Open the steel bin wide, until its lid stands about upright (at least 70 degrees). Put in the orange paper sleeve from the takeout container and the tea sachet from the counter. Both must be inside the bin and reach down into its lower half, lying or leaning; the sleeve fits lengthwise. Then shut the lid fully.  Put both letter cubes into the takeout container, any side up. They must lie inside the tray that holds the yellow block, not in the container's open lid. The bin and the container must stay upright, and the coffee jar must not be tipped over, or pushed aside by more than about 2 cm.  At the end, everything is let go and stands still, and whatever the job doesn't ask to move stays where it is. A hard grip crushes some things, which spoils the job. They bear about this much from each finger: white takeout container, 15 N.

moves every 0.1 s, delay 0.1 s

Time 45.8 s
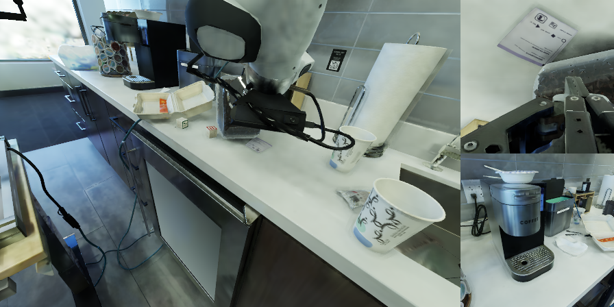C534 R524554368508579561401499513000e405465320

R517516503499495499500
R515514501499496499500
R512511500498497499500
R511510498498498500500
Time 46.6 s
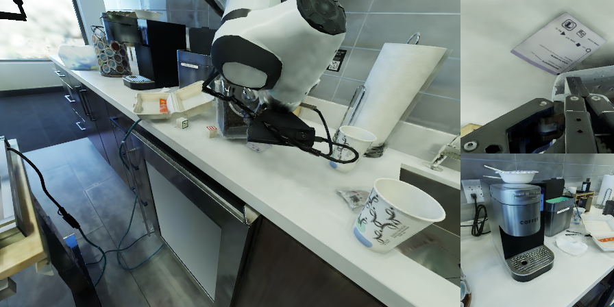C534 R529561372503577564400499506000e412478322

R506505495497499500500
R504503493497500499500
R503502492497500499500
R502501492497500500500
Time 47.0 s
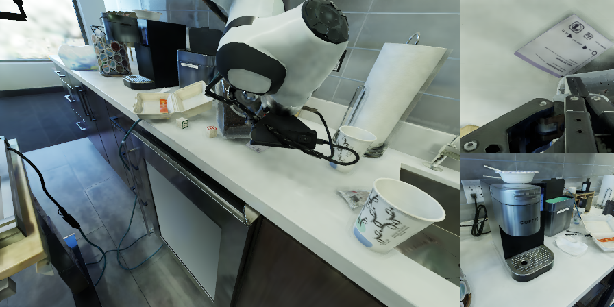C534 R531562372503577564400500505000e413481322

R502501492497501500500
R502500493
R501500496
R500500498
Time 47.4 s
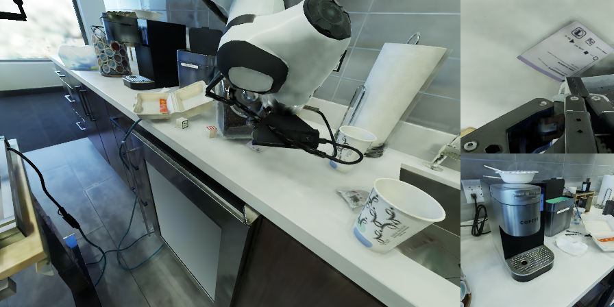C534 R531562371503578563400501504000e413481322

hold
hold
hold
hold
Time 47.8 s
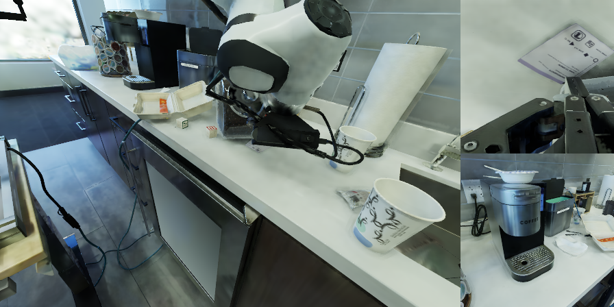C534 R531563370503578562400500505000e413481322

R500506507
R500513513499500500500
R500519519
R501523524498500499500
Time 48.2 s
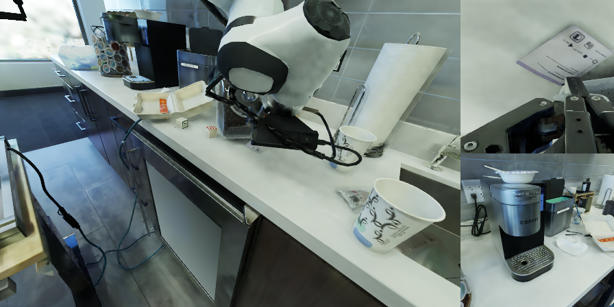C534 R531564371502578562400499505000e413481323

R503522521
R504519516
R505516509
R505514505
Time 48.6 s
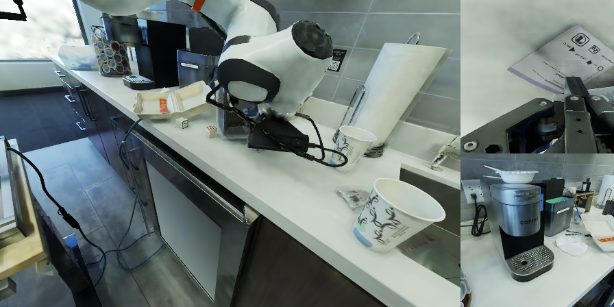C534 R530570377501579561400499504000e414484325

R506513503
R506514504
R506510504
R506507504
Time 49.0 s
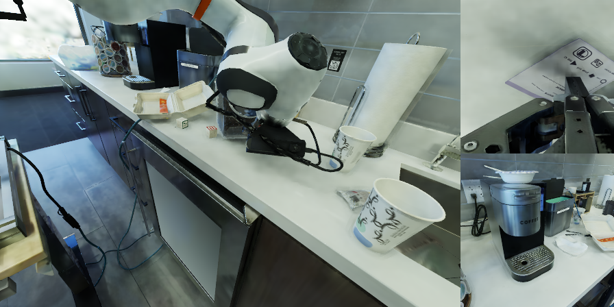C534 R530573378501579561400498505000e415486325

R506506503
R506506503
R505506497
R504506492
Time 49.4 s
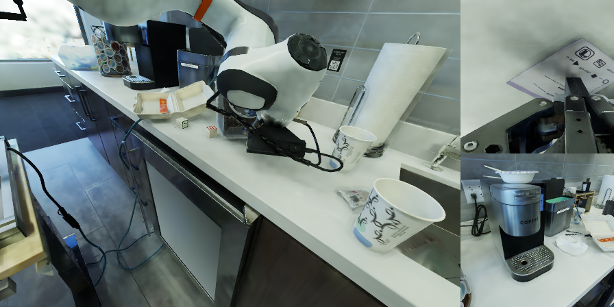C534 R530573378502579561400498505000e415486325

R502506486
R502506481
R500506476
R499506474
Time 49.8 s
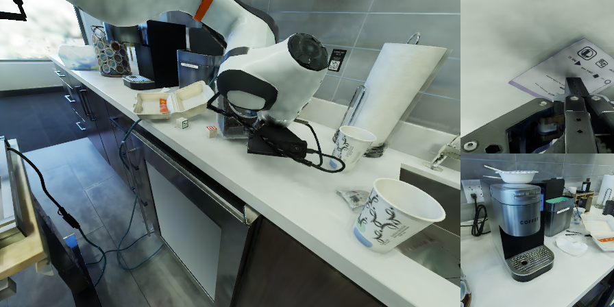C534 R531573377503579561400499506000e415486325

R495506474
R492506474
R485506474
R478506474
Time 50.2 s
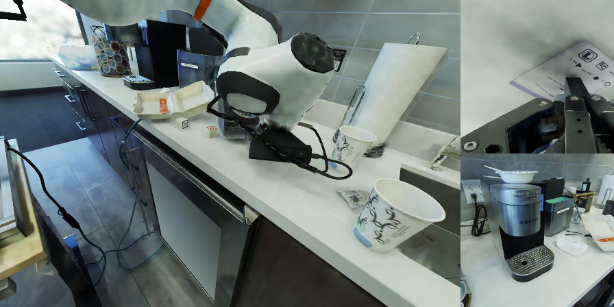C534 R532573371505579561400501507000e415486323

R471506475
R466506475
R463506476
R460506477
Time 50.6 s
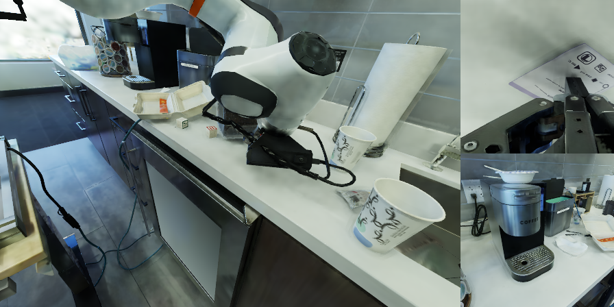C534 R530573366505579561400501507000e413483320

R458506478
R457506479
R460501482
R464496486
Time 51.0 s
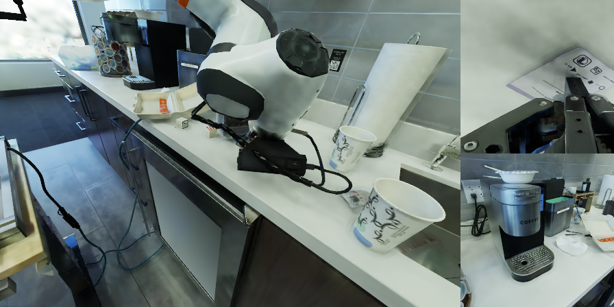C534 R526573361505579561400501507000e410477317

R469489491499497501500
R475483495499497500500
R479478498495492497540
R480475499492487495540
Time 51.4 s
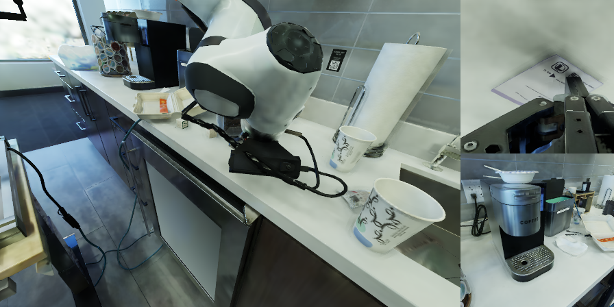C534 R521572358504580560400501505001e408472315

R480476499488482493540
R478477499486479493540
R478480499485477493540
R479482497484476494540
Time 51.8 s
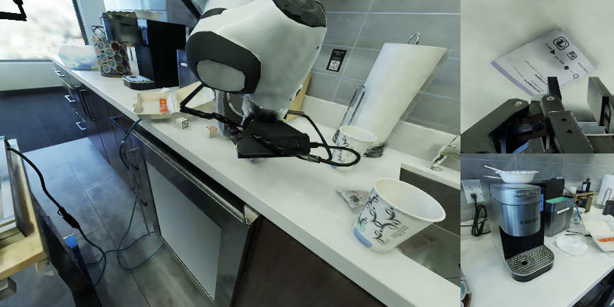C534 R520567358502586551401508490032e406468317

R482486495484476495540
R485487495485476496540
R491490496485475497534
R496491497486475498525
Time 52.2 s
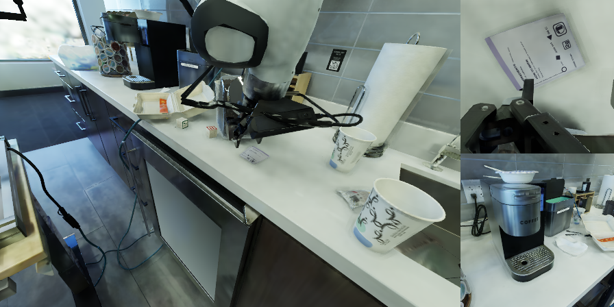C534 R518564359498593537406511466067e406465322

R501494498487476498517
R505496500489479499508
R507500500491482500500
R508502500492483501500
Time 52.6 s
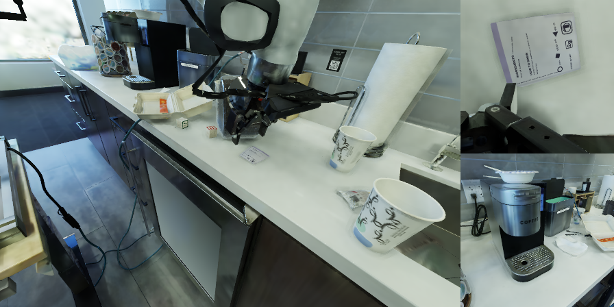C534 R518562359494597522416507446088e407467327

R508503500493484502500
R509503500494484502500
R508502500495486502500
R505500499497491502500
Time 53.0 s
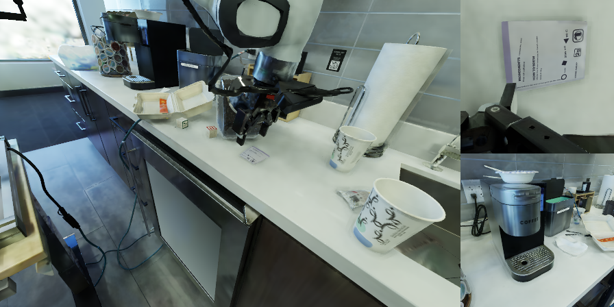C534 R520564360491599513425502434088e410472331

R502499498499494501500
R500498497500496501500
R498497496500497502500
R497497497500498502500
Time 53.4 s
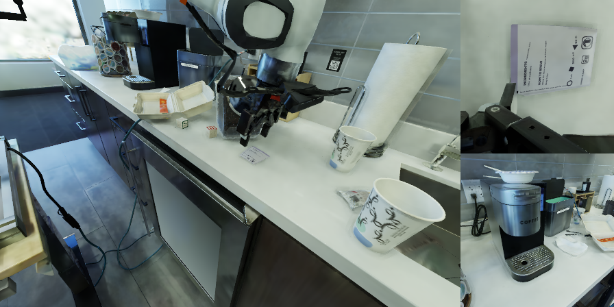C534 R522564360490599511428501430088e412476333

R498497498
R498499500
R498500501
R499501502
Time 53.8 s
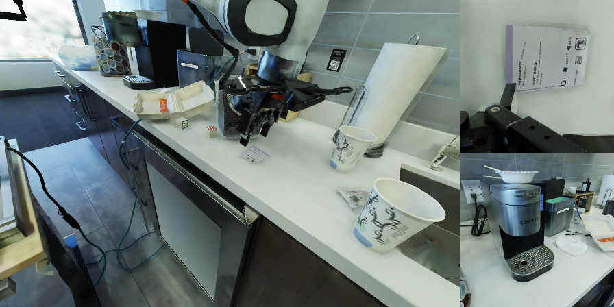C534 R522563359489599510430499429088e412476333

hold
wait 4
R509503501499502498500
R519508501498505496500
R520514502497505496500
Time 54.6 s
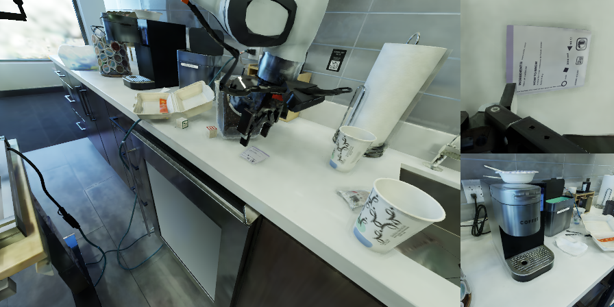C534 R522564359489599510429499429088e412477334

R518520503498505497500
R512523503498504497500
R509524502499503498500
R507522501499503497500
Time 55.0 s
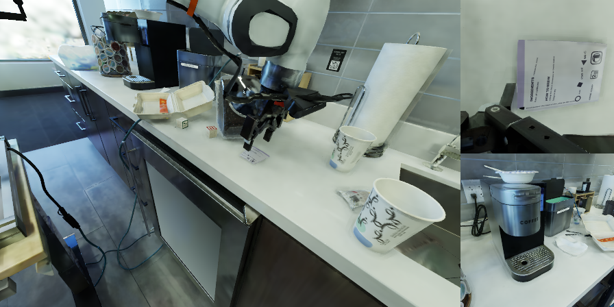C534 R525568360490599509428499431088e414482335

R507520500499503497500
R506516499498503497500
R505513499498502498500
R504511500498502498500
